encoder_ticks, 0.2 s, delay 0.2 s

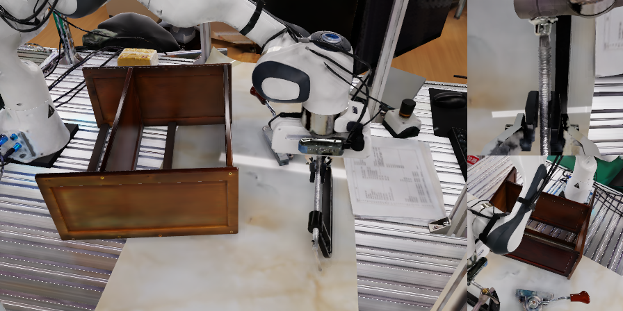R joints -11 47 4 -77 -3 127 -53, 748 -102 112, 4 0 -100, 100 1 4, 11. Camera 695 -801 782, -14 73 -67, 98 19 0
1924,2584,2095,1171,2010,3498,1450,11

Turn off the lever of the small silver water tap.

1921,2562,2089,1056,2009,3525,1453,0
